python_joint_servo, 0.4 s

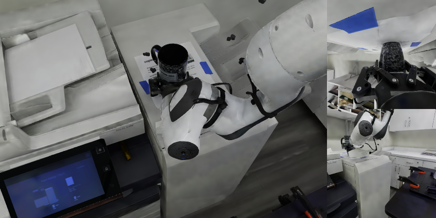R joints -16 30 31 -128 -134 121 148, 660 68 60, 85 -36 -38, 39 92 1, 86. Camera 146 343 785, 48 -23 -85, -43 -90 0
arm.servo_j([-0.275, 0.518, 0.548, -2.242, -2.344, 2.117, 2.584])
arm.gripper.move(0.086)

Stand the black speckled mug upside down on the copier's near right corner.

arm.servo_j([-0.275, 0.521, 0.552, -2.241, -2.345, 2.114, 2.574])
arm.gripper.move(0.041)
